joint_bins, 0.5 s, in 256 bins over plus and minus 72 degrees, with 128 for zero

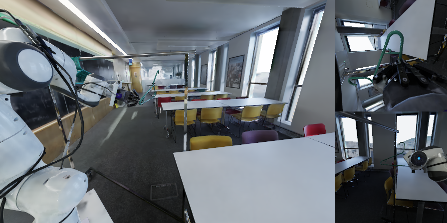R joints 35 -13 10 -123 -67 99 18, 504 181 526, 66 -66 -37, -26 26 -93, 8. Camera 54 -458 683, 70 65 -28, 67 -74 -3

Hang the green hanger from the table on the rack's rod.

134 150 137 163 104 100 117 0
